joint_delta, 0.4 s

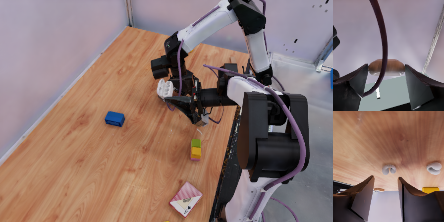R joints 29 118 80 -65 9 -40, 281 -210 29, -11 -25 -96, 94 -35 -2, 47. L joints -71 104 71 -39 -75 110, 280 21 214, 94 24 -25, -24 97 4, 68. Camera 128 441 700, 22 -57 -79, -93 -37 0

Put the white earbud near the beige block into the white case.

R505512484551505492501 L500500500500500500483
